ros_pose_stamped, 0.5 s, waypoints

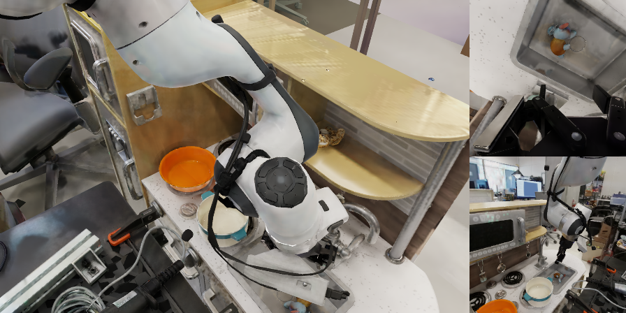R 563 -89 102, 33 5 -94, -49 86 -12, 68. Camera 211 -333 777, 43 58 -69, 81 -59 0
pose: {position: {x: 0.5634, y: -0.0889, z: 0.1017}, orientation: {x: -0.260, y: 0.951, z: -0.017, w: 0.167}}
gripper: {position: 0.0679}

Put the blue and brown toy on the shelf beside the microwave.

pose: {position: {x: 0.5680, y: -0.1138, z: 0.0572}, orientation: {x: -0.260, y: 0.960, z: -0.061, w: 0.086}}
